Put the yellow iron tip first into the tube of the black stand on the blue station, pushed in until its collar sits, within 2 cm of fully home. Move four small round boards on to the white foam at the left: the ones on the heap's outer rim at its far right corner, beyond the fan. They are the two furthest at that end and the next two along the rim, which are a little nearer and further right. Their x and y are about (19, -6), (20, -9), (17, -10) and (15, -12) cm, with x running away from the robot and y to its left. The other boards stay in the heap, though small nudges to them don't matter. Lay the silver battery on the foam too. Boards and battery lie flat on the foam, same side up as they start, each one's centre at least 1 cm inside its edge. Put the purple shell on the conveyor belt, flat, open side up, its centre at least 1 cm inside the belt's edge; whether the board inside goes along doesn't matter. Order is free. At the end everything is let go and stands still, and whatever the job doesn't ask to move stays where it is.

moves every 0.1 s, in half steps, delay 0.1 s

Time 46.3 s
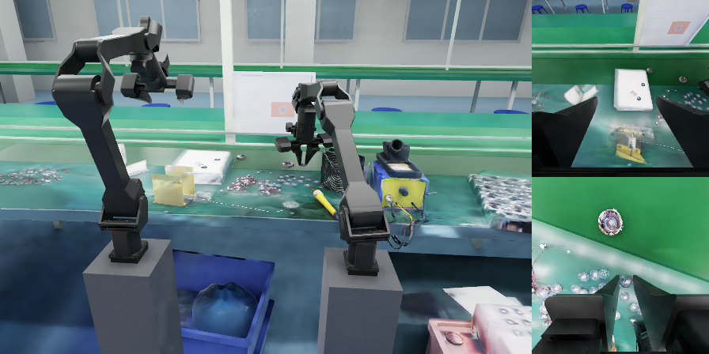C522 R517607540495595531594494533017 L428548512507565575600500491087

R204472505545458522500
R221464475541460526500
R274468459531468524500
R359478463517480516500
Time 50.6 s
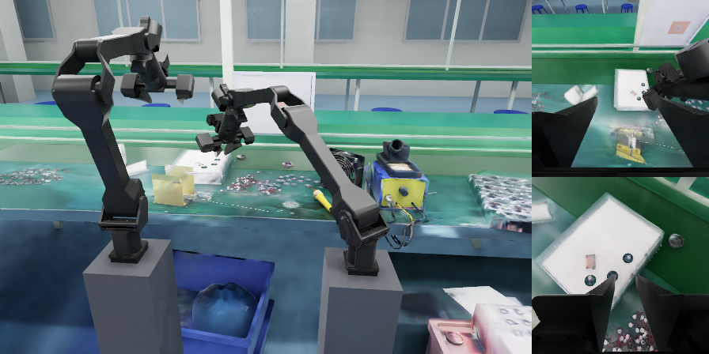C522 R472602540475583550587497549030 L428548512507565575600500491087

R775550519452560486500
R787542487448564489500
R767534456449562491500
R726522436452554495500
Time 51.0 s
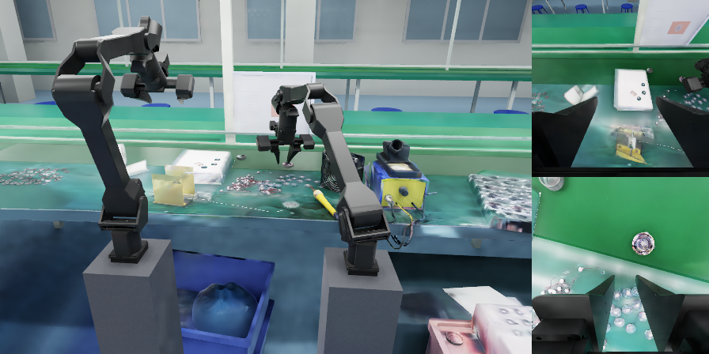C522 R526608539500597524600498508030 L428548512507565575600500491087

R669510436463544499500
R600504454478528501500
R539502480491512500500
R504502495
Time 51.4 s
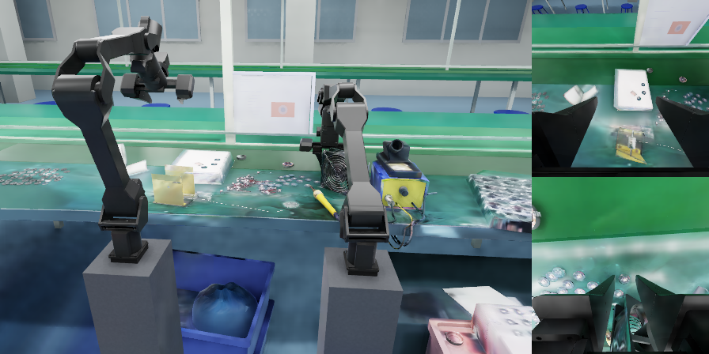C522 R549609530504600506599497486030 L428548512507565575600500491087

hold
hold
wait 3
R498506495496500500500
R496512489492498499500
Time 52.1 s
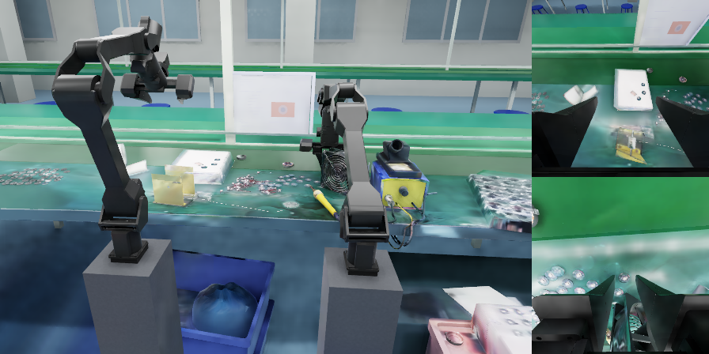C522 R549609530504600506599497487030 L428548512507565575600500491087

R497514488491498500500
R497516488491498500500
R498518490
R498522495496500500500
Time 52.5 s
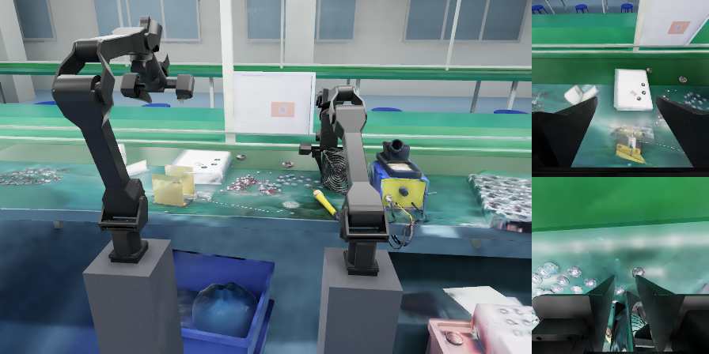C522 R548612527504600499599496488030 L428548512507565575600500491087

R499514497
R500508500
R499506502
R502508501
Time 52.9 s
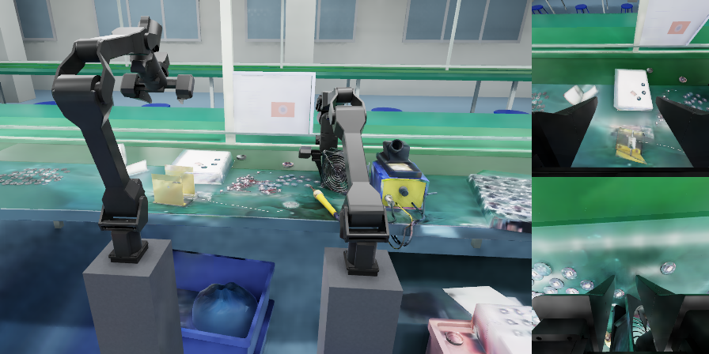C522 R548614527503600498599496488030 L428548512507565575600500491087

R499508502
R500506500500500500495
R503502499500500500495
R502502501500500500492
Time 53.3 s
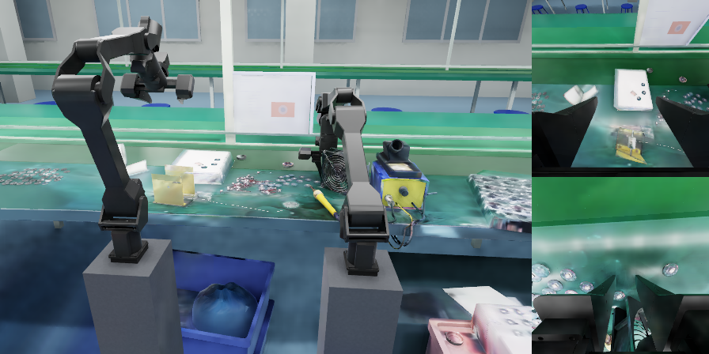C522 R547615527502600499599497488022 L428548512507565575600500491087

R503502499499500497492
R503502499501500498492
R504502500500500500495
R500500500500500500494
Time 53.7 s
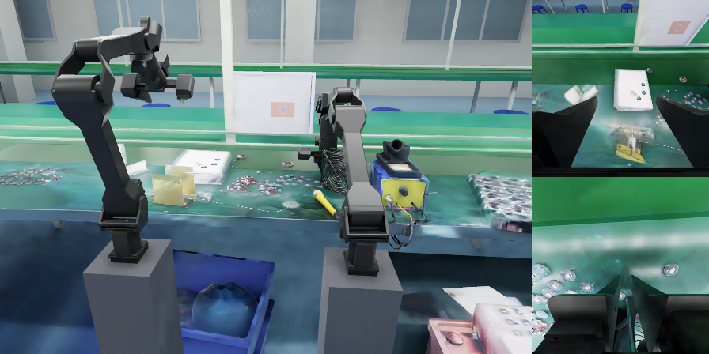C522 R547615527503600500599497488007 L428548512507565575600500491087

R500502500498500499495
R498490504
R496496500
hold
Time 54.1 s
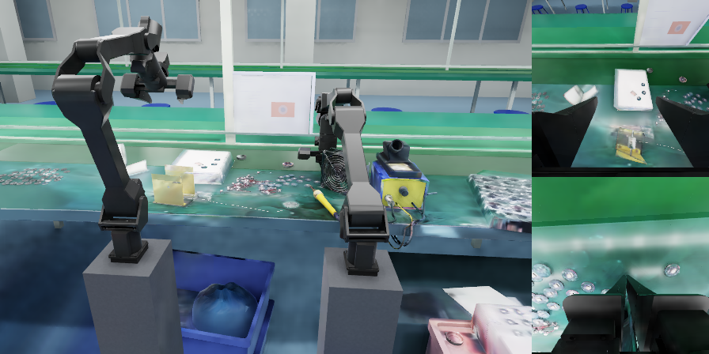C522 R547615527503600499599497488000 L428548512507565575600500491087

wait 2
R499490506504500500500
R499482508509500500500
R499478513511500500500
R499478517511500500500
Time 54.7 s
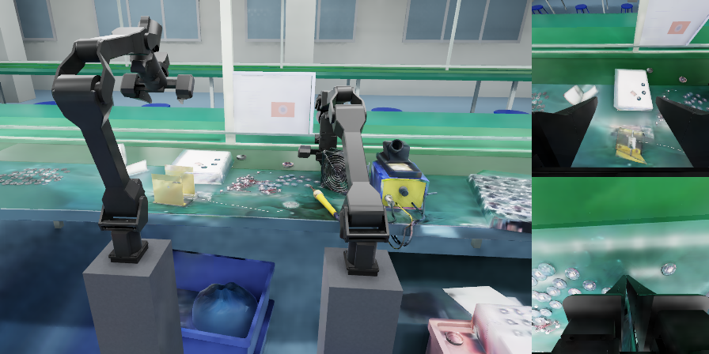C522 R547613528504600503599497488000 L428548512507565575600500491087

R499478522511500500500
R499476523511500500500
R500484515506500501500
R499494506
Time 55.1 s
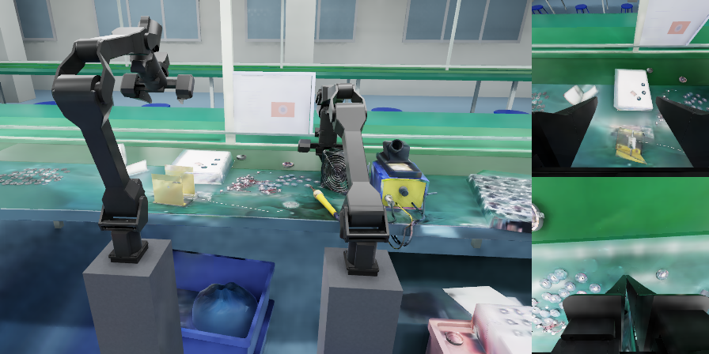C522 R547609532504600509599498488000 L428548512507565575600500491087

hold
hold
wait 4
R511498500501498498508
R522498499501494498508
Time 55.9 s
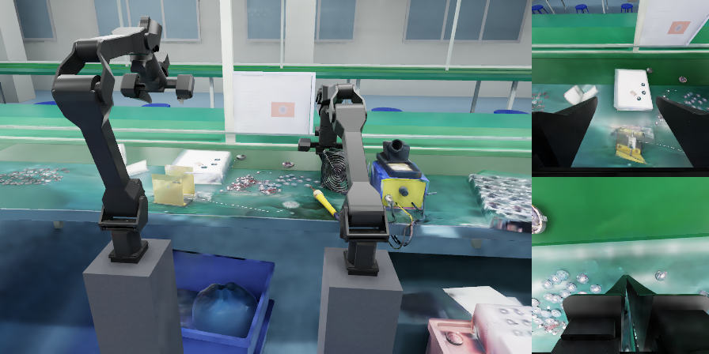C522 R548609532504600509599498488000 L428548512507565575600500491087

R520500498501494498508
R518500499500494500506
R518498499501494498506
R517498501501494498500
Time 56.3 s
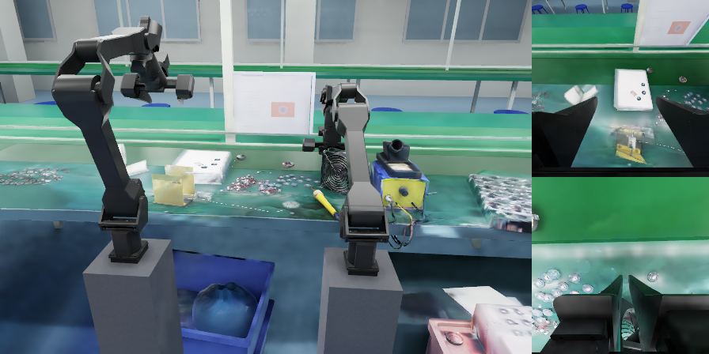C522 R552609532504599509600497492013 L428548512507565575600500491087

R518498499499494497506
R518500499500496500506
R515498500500496500500
R513500499500496500500
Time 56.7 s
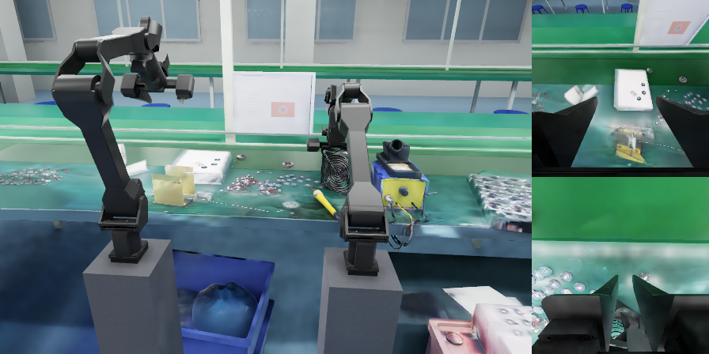C522 R556609532504599510600496495020 L428548512507565575600500491087

R513498501501494498506
R511500500501496498506
R512500498501496498500
R509500500
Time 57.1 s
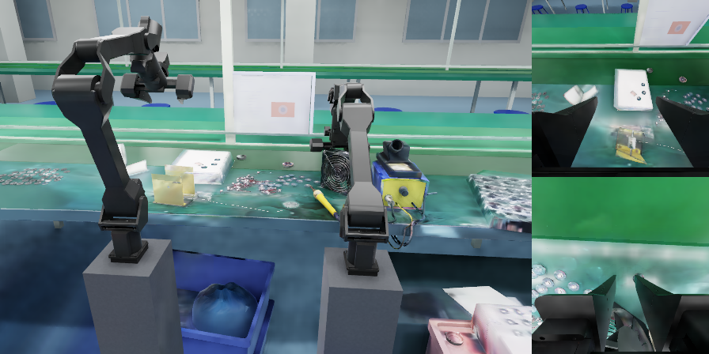C522 R558609532504599510600496498026 L428548512507565575600500491087

R511498500
R511498500500498500500
R506500501
R506500501500496500506
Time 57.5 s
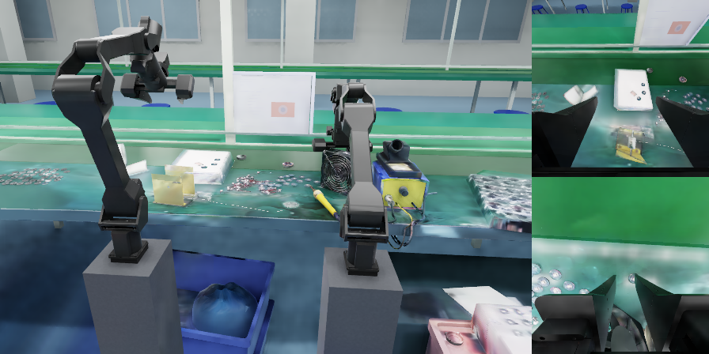C522 R560608532504599510600496499026 L428548512507565575600500491087

R507500499500496500506
R509500500
R509498500
R511498500501498498500
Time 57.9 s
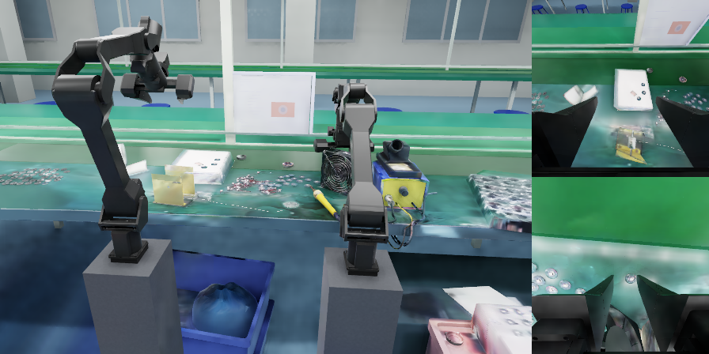C522 R561608532504599510600496501033 L428548512507565575600500491087

R509500500
R507500499501496498500
R504500500
hold
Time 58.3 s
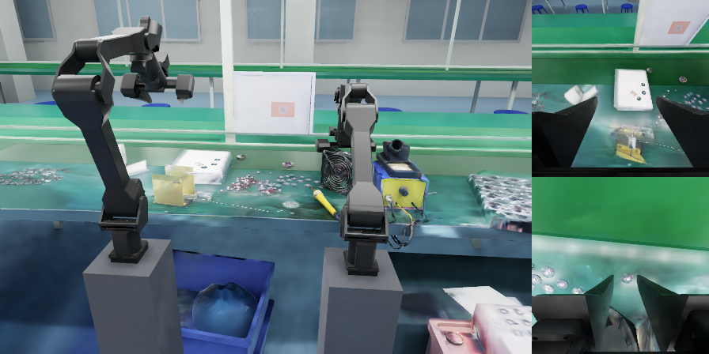C522 R563609531504599510600495503033 L428548512507565575600500491087

hold
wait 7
R502506494497502501500
R503512488493502501500
R502518486490500502500
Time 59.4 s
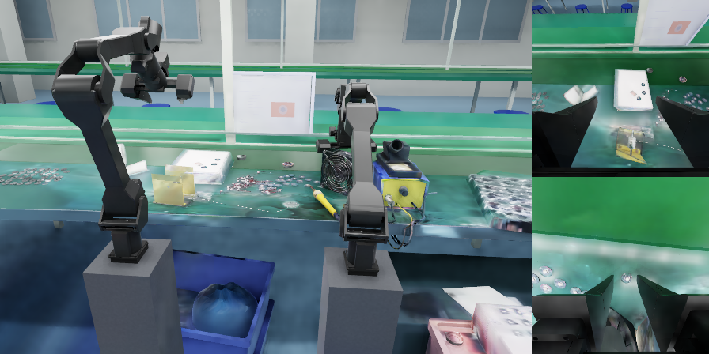C522 R563609530504600509600495503033 L428548512507565575600500491087

R502518486490500502500
R500518489493500501500
R501518494
R500514496497500501500
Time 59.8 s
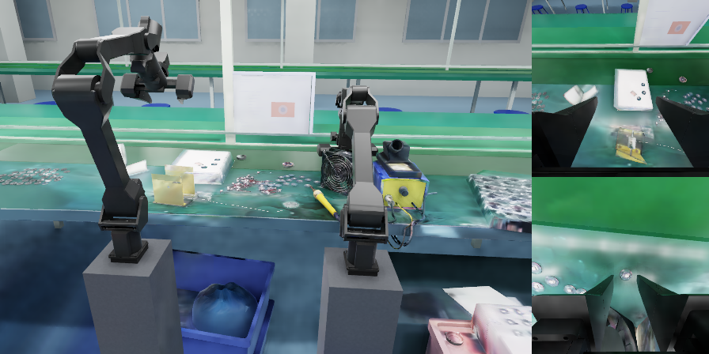C522 R563613528504600503600496503033 L428548512507565575600500491087

R498510499
R499508502
R498508499
R500510500
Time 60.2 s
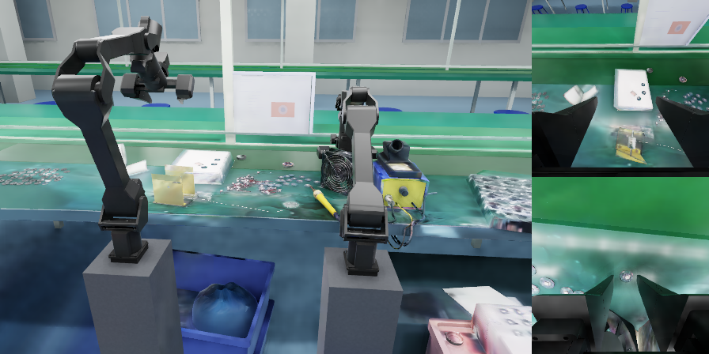C522 R564614528504600503600496502033 L428548512507565575600500491087

R500506500500500500495
R497502501500500500495
R499502502500500500492
R499500502500500500492
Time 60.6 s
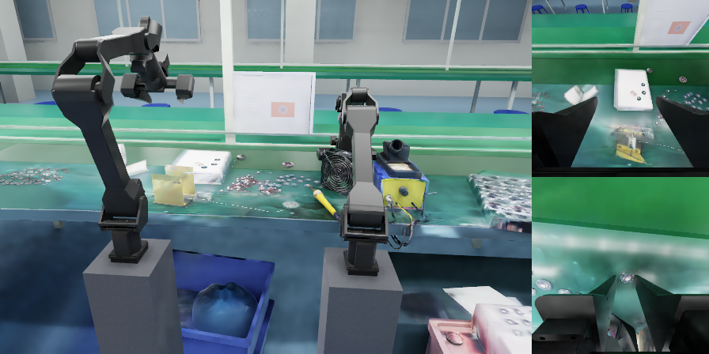C522 R564615528504600503600496502024 L428548512507565575600500491087

R500500500500500500492
R500500500500500500492
R499502497498500499495
R500500500500500500492
